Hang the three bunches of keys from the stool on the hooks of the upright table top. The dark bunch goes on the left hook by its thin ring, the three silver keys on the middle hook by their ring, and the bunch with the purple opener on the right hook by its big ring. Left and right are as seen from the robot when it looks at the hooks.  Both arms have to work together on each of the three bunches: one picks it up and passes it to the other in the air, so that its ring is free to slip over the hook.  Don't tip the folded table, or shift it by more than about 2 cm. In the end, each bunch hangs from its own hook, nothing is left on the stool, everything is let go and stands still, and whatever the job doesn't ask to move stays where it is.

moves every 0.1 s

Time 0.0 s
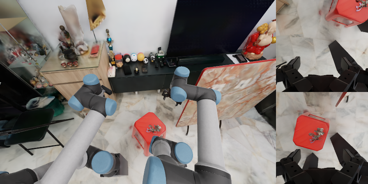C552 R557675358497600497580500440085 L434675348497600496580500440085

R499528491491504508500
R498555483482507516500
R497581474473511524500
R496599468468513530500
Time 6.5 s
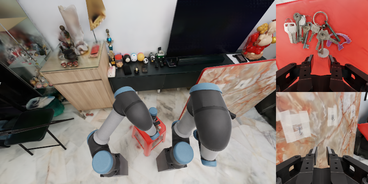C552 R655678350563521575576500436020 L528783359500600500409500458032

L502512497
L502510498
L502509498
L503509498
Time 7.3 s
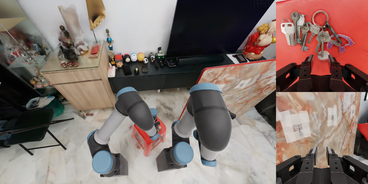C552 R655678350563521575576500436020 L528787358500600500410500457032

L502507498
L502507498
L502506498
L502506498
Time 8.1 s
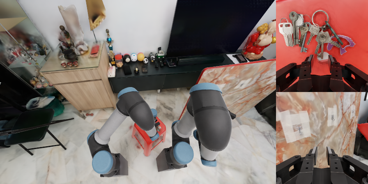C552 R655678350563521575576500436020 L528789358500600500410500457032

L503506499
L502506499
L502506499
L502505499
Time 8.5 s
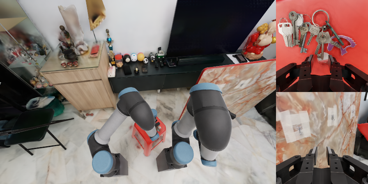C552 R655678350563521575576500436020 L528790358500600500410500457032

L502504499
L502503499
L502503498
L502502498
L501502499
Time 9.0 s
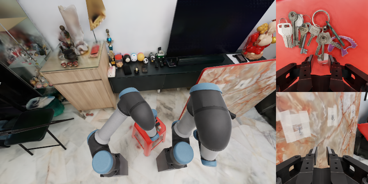C552 R655678350563521575576500436020 L529790358500600499409500458032

hold
hold
L500500500501500500468
L500499500501500500468
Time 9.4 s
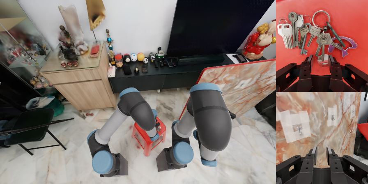C552 R655678350563521575576500436020 L529791358500600499409500458032

L500499500501500500468
hold
L499499500500500500478
L498498500500499500486
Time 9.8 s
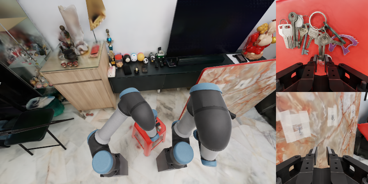C552 R655678350563521575576500436020 L529791358501600500409500458014

L498498500500499500486
L498498500500499500486
L499497500
L499497500
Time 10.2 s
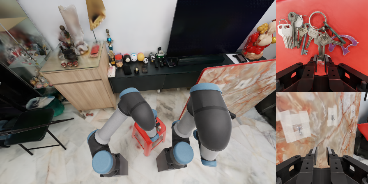C552 R655678350563521575576500436020 L529791358500600500410500457014

L500497501
L500498501
hold
hold
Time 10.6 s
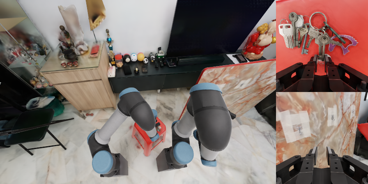C552 R655678350563521575576500436020 L529790358501600500410501457014

hold
hold
L499492500
L499484500
L496468498
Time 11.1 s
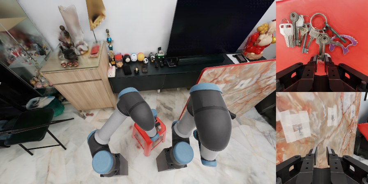C552 R655678350563521575576500436020 L529788358501600500410500457014

L493455496
L490444495
L488438494
L487434494
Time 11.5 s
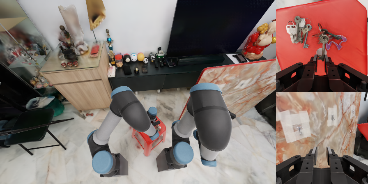C552 R655678350563521575576500436020 L527776357501600500410501457014

L486433494
R505509503493498504500 L485436499500503500490
R511518505486495507500 L485439504500504500490
R506530509478491512500 L482443522500509500490
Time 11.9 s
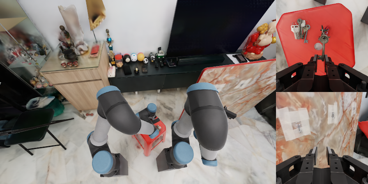C552 R656680351561526574577499437020 L524760357501600500409501458014

R500539513471486515500 L480446537500513500490
R476549516467479518500 L478452557500518500490
R454556518464474520500 L476457572500522500490
R429559517465469521500 L475461583500525500490
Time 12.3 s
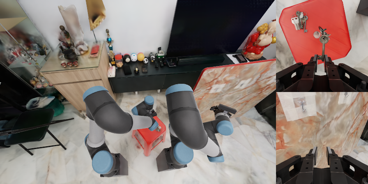C552 R654691354547552572585495448020 L518749368500600500404500471014

R410561515467465522500 L475463589500527500490
R396560513471463521500 L475464592500528500490
R389558510475463520500 L474466593500528500490
R387554509480463519500 L474467594500528500490
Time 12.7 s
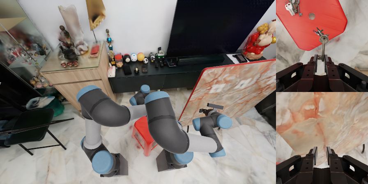C552 R631706357516575564597500476020 L511739390500600500400500493014

R388552508484464517500 L473468594500528500490
R390550513488464515500 L474469594500528500490
R391550517491464514500 L474469593500527500490
R396548530496464510500 L478474580499521501490
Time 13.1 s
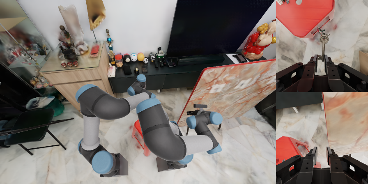C552 R604719359487582555599512505020 L504731412500600500401500516014

R400547541500465508500 L481479566499515501490
R406541555505467504500 L485485551499509501490
R410536566509469501500 L488489541500505500490
R411530572513471500500 L492494528
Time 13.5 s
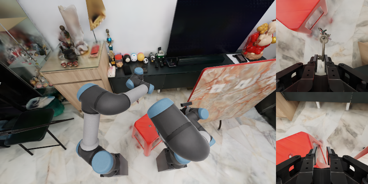C552 R582729370469580551593516532020 L499726425500600500403500526014

R410525575515473499500 L496497518
R404522571517474500500 L498500510
R400519566519476501500 L500502505
R399517554518477502500 L500503502
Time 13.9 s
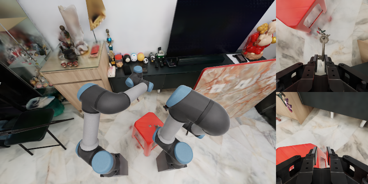C552 R559735387458573553584510554020 L498725429500600500403500526014

R400516544518479503500 L501503501
R405515531516481504500 L501503501
R410514521514482504500 L501502500
R415513514513483504500
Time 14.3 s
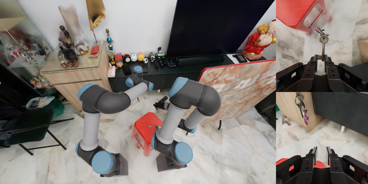C552 R536738395446565554574504568020 L498726429500600500404500526014

R418512510512484505500
R438509507509488504500
R458506504507492503500
R476503502504495502500
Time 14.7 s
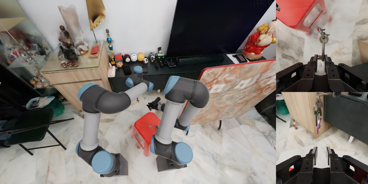C552 R520741396439558553566501575020 L498726429500600500404500526014

R488502501502498501500
R494500501
R497500501
R498500501
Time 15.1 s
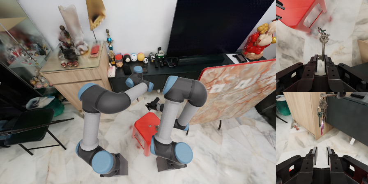C552 R518741396438557553565501576020 L498726429500600500404500526014

hold
hold
hold
hold
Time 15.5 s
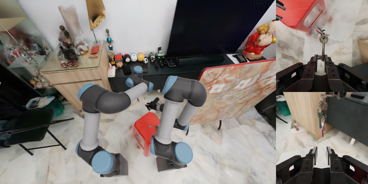C552 R518741396437557553565500576020 L498726429500600500404500526014

hold
hold
hold
hold
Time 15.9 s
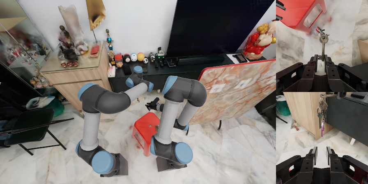C552 R518741396437557553565501576020 L498726429500600500404500526014

hold
hold
hold
hold
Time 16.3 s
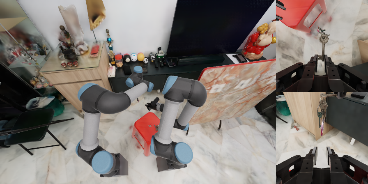C552 R518741396437557553565501576020 L498726429500600500404500526014

hold
hold
hold
hold
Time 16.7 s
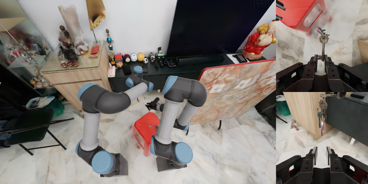C552 R518741396438557553565501576020 L498726429500600500404500526014

hold
hold
hold
hold
hold
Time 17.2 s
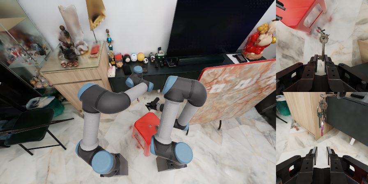C552 R518741396438557553565501576020 L498726429500600500404500526014

hold
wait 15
R492496507498500498500 L495501501500490500490
R484493514496500496500 L490501502500481500490
R476490520495500494500 L485502502500471500490
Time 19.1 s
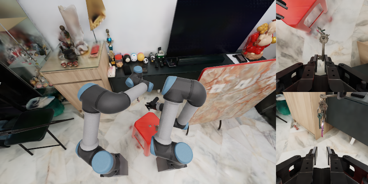C552 R516741397438559552565501576020 L498726429500600500402500520014

R471487525494499492500 L482503502500465500490
R468486527493499492495 L480503501500462500490
R467485528492500491495 L479503499500460500490
R468486526493500492494 L481503499500464500490
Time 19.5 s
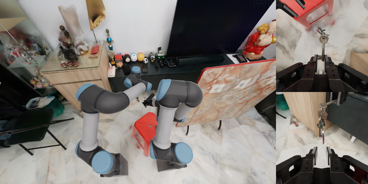C552 R509738403442566549565500576019 L494727429500600500401500490014

R470488525494500493490 L483503498500468500490
R474491521496500495500 L487502499500477500490
R478493518498500497500 L491501499500485500490
R481496516 L494500499500492500490
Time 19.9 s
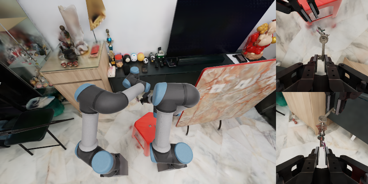C552 R503736408446570546565500576012 L491727429500600500405500469014

R484497514 L496500500500496500490
R488499511 L497500500
R492500507 L498500500
R495500504
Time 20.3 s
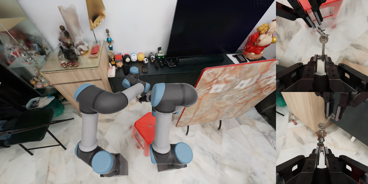C552 R500735411446570546565500576010 L490727429500600500406500466014

R497501502
R498501501
R498501500
hold
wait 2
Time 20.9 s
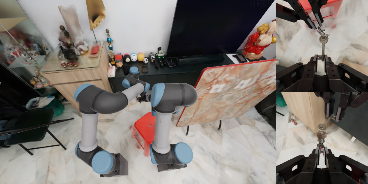C552 R499735411446571546565500576010 L490727428500600500406500467014

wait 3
R500499500
R499499501
R499499501
R499499501500500500490
R499499501500500500490
R499499501500500500490
hold
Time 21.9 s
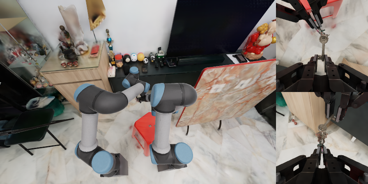C552 R498735411446571546565500576005 L490727428500600500406500467014

R500499500500500500494
hold
hold
hold
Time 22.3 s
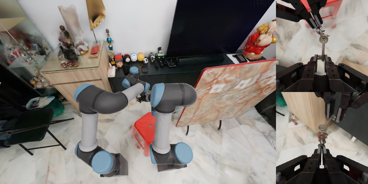C552 R498735411446571546565500576003 L490727428500600500406500467014

hold
hold
hold
hold
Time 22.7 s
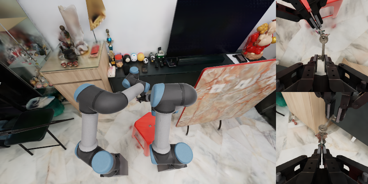C552 R498735411446571546565500576003 L490727429500600500406500467014

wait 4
L496502503
L492505507
L488507511
L485509513
L487508511
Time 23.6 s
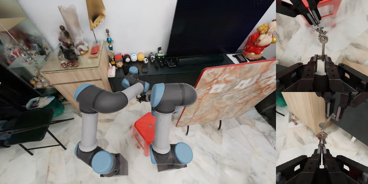C552 R498735411446571546565500576003 L488728430500600500406500467014

L490506509500500500514
L493504506
L495503504500500500513
L496501503500500500513
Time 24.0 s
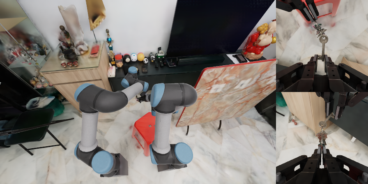C552 R498735411446571546565500576003 L486729432500600500406500467021

L491494508500500500513
L485487513
L480480518
L476476521
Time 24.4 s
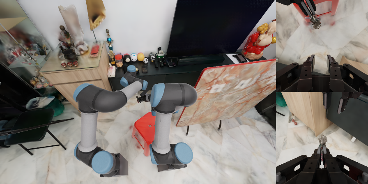C552 R498735411446571546565500576003 L483726434501600500406501467027

L480480517
L486486512
L492493506
L496497502
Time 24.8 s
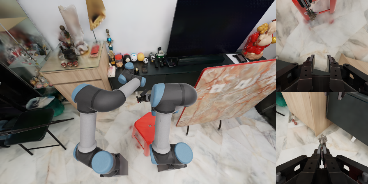C552 R498735411446571546565500576003 L479722438501600500406501467027

L498500500
hold
R529498494497506497497 L502503496
R558495488493511495497 L505505492
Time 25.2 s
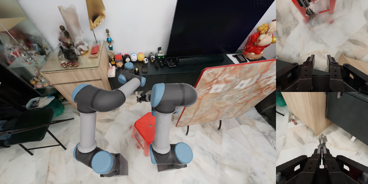C552 R500735411447571546566500575003 L479722438500600500406500467027

R585492483490517492497 L507507489500501500500
R602490478488520490497 L510508487
R609491470487522490497 L511507486500502500500
R611492462486523489497 L512506485
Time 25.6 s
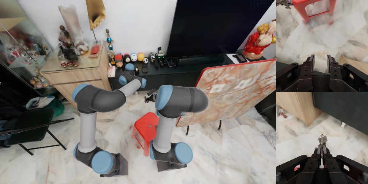C552 R523733408460579546577501564003 L481724435500600500405500468027

R610494453486523490497 L513506485500503500500
R608496446485523490497 L513506485
R603498437485522491497 L513505485
R599500430485522491497 L513505485501502500500
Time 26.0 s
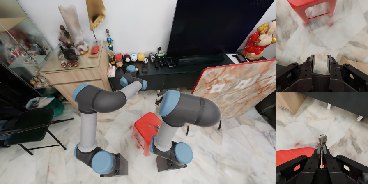C552 R550732397477587542588500548003 L483727432500600499405500469027

R594503423485521492497 L513505485
R591504418486521492497 L513505485501502500500
R588506415487520493497 L513505485
R586506414488520493497 L513505484501503499500
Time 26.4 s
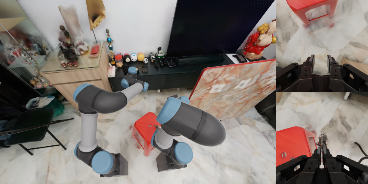C552 R574733379490593535595498532003 L486728429500600499404499471027

R589504419490519492497 L513506484
R592502424493519492497 L513506484
R600494440497517490497 L513506484501503500500
R606487454501515489497 L513505485
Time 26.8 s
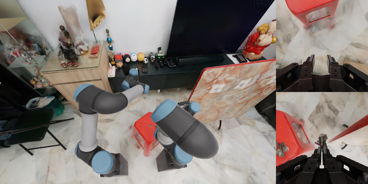C552 R597733362502595530598493516003 L489731426500600500404500473027

R610478471505511488497 L513505485
R614472484507509486497 L513505485500502500500
R616466495509507485497 L513505485
R617463502510505485497 L513506485500502499500
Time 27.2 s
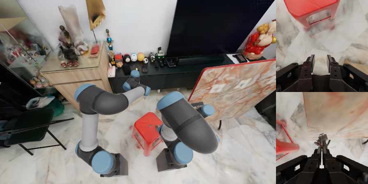C552 R624728358514593534598482507003 L491732422499600499403499474027

R617461507511504484497 L513506484
R617459510511504484497 L513506484501503499500
R617458512511503484497 L513505484
R617458514511503485497 L513505484
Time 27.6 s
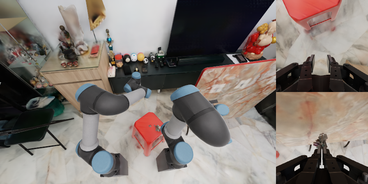C552 R652718361527587542595470502003 L494735419500600499403500476027

R617458514511503485497 L513505485501502500500
R617459515511503485497 L513505485500502500500
R616459515511503485497 L513506485
R616460515511503486497 L512506485500502500500
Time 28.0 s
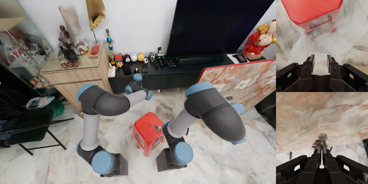C552 R680709366538579549591459496003 L497736416500600499403499477027

R616461515512503486497 L512506484501503499500
R617461515512502486497 L512506484
R617462515512502486497 L513505484
R617462515512502487497 L513505484501502499500
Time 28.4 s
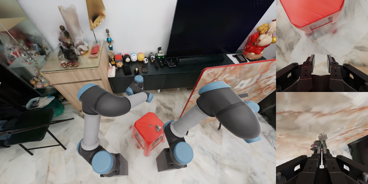C552 R707700371547569555586450489003 L499739413500600499402500479027

R617463515513503487497 L513505484500502500500
R617464515514503488497 L513505484
R617464515515503488497 L513506485500502500500
R616465515515503489497 L513506485500502499500
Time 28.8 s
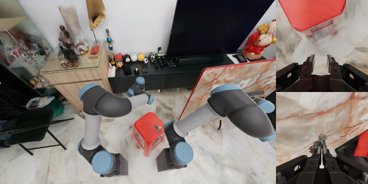C552 R736691376555557561580444481003 L502740409500600499402499481027

R616465516516503489497 L513506485501503499496
R616465516517503490497 L513506484
R607467515517503491497 L513506484501503499495
R598469514517503493497 L513506484
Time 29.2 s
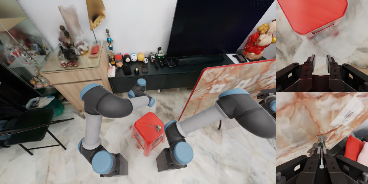C552 R763683381560543567575441470003 L505742406500600499402500483024

R583472512516503494497 L512506484
R572474511515502495497 L512506484500502500500
R564476510514502496497 L512506484
R560477510513502496497 L513506484500502500500
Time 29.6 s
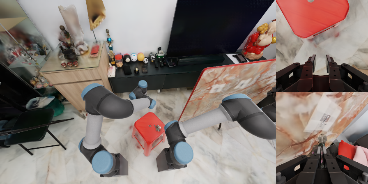C552 R782676384564532570572443461003 L508744403500600499401500484022

R544483508510501498497 L510504488
R529489505507501498497 L508502491
R516494503504500499497 L505501494
R508497502 L503500496
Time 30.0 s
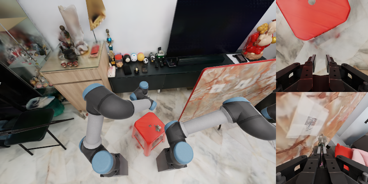C552 R790673386565527571571444457003 L509745401500600499401500485022

R503498501 L502500497
L502500498
L502499498
L501499499
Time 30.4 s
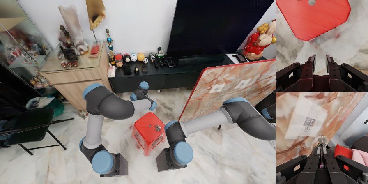C552 R791673386565526572571445456003 L510746400500600499401500485022

hold
hold
hold
hold
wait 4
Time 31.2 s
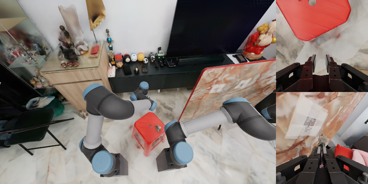C552 R791673386564526572571445456003 L510745400500600500401500485022

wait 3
R502499504
R503499507
R504500510
R504502512
R503503514
